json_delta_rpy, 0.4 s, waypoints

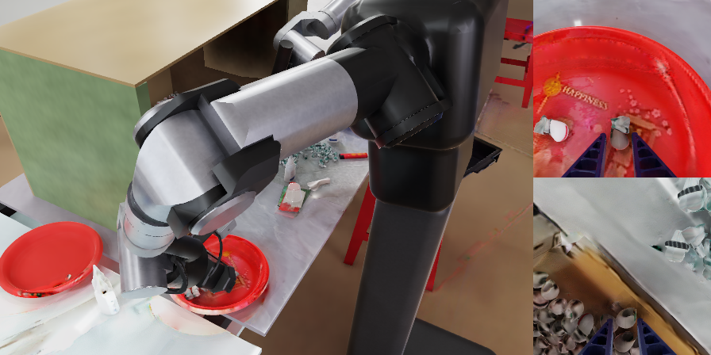R 394 -203 32, 23 -10 -97, -71 66 -24, 20. L 215 285 22, -11 -66 -74, -99 17 0, 21. Camera -149 772 747, 39 -68 -62, -87 -50 0

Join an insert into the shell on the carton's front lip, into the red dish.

{"right": {"position": {"x": 0.0, "y": -0.2, "z": -1.8}, "grip": 0.00}, "left": {"grip": 0.20}}
